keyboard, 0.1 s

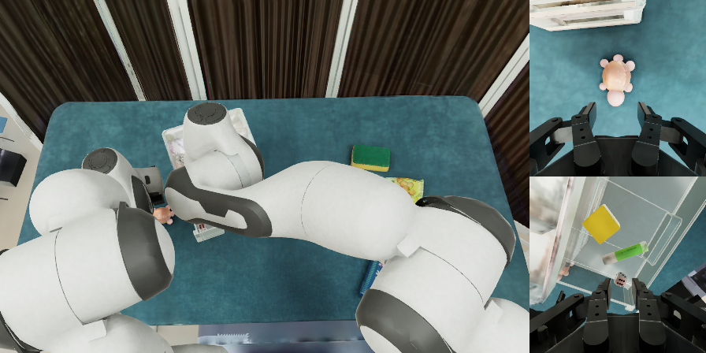R -161 924 385, -14 98 -16, 72 -2 -70, 26. L -348 1038 437, -3 99 10, 29 11 -95, 50. Camera 1129, -2 89 46, 100 2 0

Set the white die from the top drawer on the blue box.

R> f2 k1 e1 L> x1
